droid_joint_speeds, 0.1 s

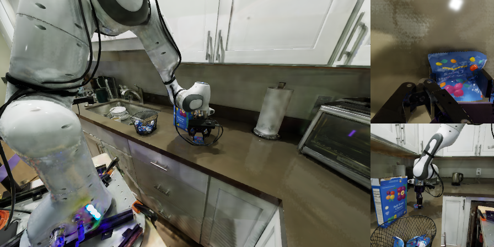R joints 5 25 -7 -125 12 153 -50, 566 -23 9, 4 2 -100, -63 77 0, 55. Camera 49 -421 448, 63 63 -45, 71 -70 1

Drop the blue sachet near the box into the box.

[0.02, -0.25, -0.04, -0.09, -0.08, -0.16, 0.06, 0.55]
